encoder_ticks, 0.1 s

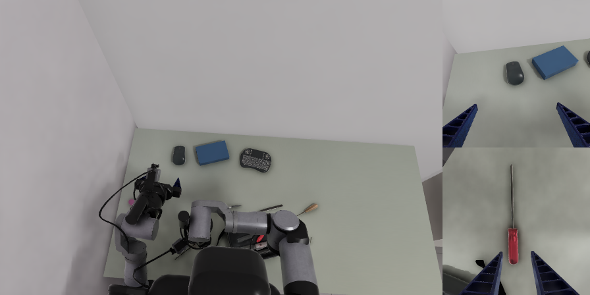R joints -71 -13 69 -94 -64 88 -130, 243 89 70, -12 13 -98, 75 66 0, 38. L joints -8 8 8 -137 15 82 93, 442 226 199, 81 -11 -58, -13 -99 1, 103. Camera 77 -4 1336, 40 2 -91, 6 -100 1
1236,1899,2838,982,1322,3051,572,38,1959,2143,2141,492,2215,2984,3102,103

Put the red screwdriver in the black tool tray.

1236,1898,2838,986,1322,3050,570,38,1959,2143,2141,492,2215,2984,3102,103
